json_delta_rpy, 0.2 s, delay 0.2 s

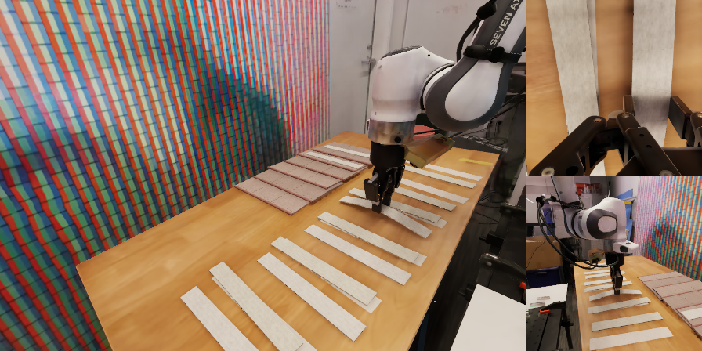R 428 123 34, 0 -1 -100, 4 100 -1, 33. Camera 187 673 396, 71 -56 -43, -65 -76 -9

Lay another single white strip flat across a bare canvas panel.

{"arm": {"position": {"x": 47.0, "y": -18.1, "z": 13.6}, "rotation": {"roll": 0.2, "pitch": -0.1, "yaw": 0.8}, "grip": 0.00}}
